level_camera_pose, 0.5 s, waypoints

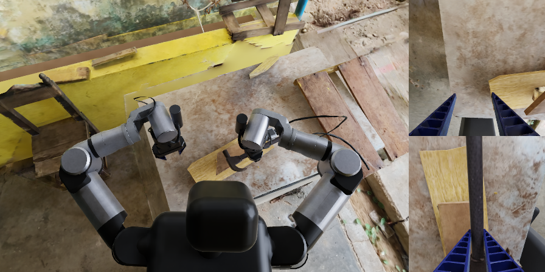R 167 1024 332, 10 99 6, 45 1 -89, 21. L -145 1001 319, -1 100 -4, 92 2 40, 59. Camera 1140, -1 93 37, 100 1 0
R542756333510599506545501411021 L464750330499600496592502540059

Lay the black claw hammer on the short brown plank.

R529764336508599508551503414000 L464750330499600496592503540059
